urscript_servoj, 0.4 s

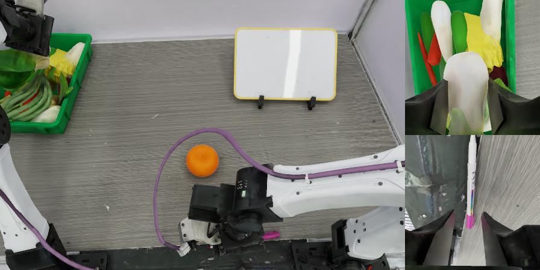R joints 78 84 48 -51 -3 -19, 46 -102 47, -3 7 -100, 99 14 -2, 36. L joints 11 119 108 -34 3 24, 539 412 173, 71 7 -70, -16 -95 -26, 43. Camera -120 -3 723, 54 -2 -84, -5 -100 -1
servoj([1.3614, 1.4594, 0.8441, -0.8948, -0.0440, -0.3398]) # right
rq_move(151) # right
servoj([0.1885, 2.0755, 1.8794, -0.5902, 0.0520, 0.4273]) # left
rq_move(131) # left

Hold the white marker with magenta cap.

servoj([1.3675, 1.5503, 0.8384, -0.8764, -0.0025, -0.3098]) # right
rq_move(155) # right
servoj([0.1557, 1.7509, 1.4900, -0.3511, -0.0147, 0.4205]) # left
rq_move(255) # left
